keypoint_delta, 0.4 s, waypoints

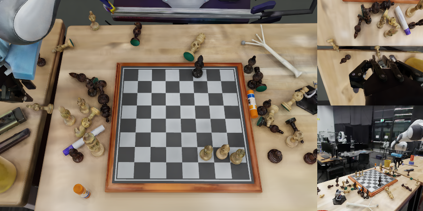R -336 614 349, 7 100 0, 0 0 -100, 31. Camera 693, -1 89 45, 100 1 0

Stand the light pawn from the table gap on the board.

R491510491496499504500499495
